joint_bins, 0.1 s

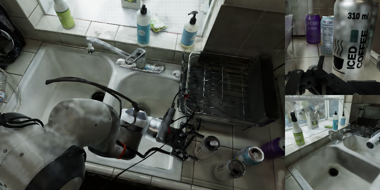R joints -4 21 -18 -132 -99 102 -25, 412 -431 61, -11 -99 -2, -99 11 1, 88. Camera 184 -258 828, 45 13 -88, 27 -96 0

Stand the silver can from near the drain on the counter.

131 122 130 125 132 124 124 255
